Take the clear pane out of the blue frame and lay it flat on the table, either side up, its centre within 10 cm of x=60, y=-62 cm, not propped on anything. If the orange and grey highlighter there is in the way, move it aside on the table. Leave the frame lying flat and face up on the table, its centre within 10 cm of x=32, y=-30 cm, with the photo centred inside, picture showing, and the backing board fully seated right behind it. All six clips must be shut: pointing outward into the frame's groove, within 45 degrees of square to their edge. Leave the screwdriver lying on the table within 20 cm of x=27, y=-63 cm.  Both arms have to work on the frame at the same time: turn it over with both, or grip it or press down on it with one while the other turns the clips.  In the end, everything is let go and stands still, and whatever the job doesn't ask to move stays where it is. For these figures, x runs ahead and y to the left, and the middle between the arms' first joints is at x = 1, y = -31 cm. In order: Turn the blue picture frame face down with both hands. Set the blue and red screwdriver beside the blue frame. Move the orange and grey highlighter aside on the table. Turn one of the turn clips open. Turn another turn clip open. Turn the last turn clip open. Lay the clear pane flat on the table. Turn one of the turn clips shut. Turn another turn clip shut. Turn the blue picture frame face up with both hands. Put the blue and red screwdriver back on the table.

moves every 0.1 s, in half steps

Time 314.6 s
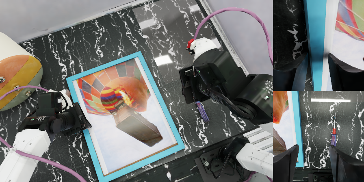C573 R542641296480583552593499537055 L450686270521594526588470537036

L506506468489502500500
L506506466489502500500
L506506468491502501500
L505506470491502501500
L505506470491504501500
L505506470489504500500
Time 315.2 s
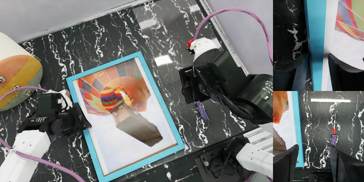C573 R542641296480583552593499537055 L450686270521594527588469537036

L505506470489504500500
L505506470489502500500
L505506470489502500500
L505506470489502502500
L506506468489504502500
L506504466489504500500
L507504464489504500500
L508504462489504500500
L508504462489504500500
L508504462489504502500
L507504464487504501500
L504504465487504501500
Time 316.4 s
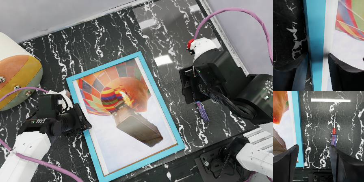C573 R542641296480583552593499537055 L451686270521594528588469537036

L504504465487502500500
L504504465487502500500
L504504467487502500500
L504504467489502500500
L504504467489502502500
L504504467489502502500
L503504469489502500500
L502504477491502501500
L500504483494502500500
